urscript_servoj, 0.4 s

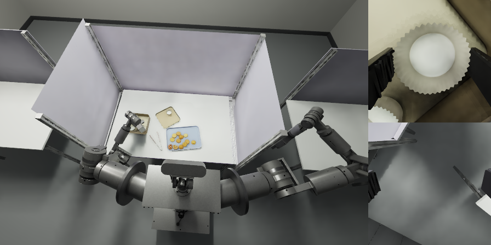R joints 80 25 -57 -111 115 105 9, 291 -608 371, 1 0 -100, 64 -77 1, 96. L joints 59 73 -72 -93 -21 113 12, 487 414 31, 10 -11 -99, -73 -68 0, 63. Camera -146 -4 1428, 46 2 -89, 7 -100 1
servoj([1.3974, 0.4314, -0.9990, -1.9346, 2.0117, 1.8363, 0.1572]) # right
rq_move(0) # right
servoj([1.0350, 1.2799, -1.2638, -1.6226, -0.3690, 1.9679, 0.2110]) # left
rq_move(88) # left

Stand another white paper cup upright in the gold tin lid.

servoj([1.0162, 1.2802, -1.2675, -1.6404, -0.3764, 2.0037, 0.2059]) # left
rq_move(93) # left
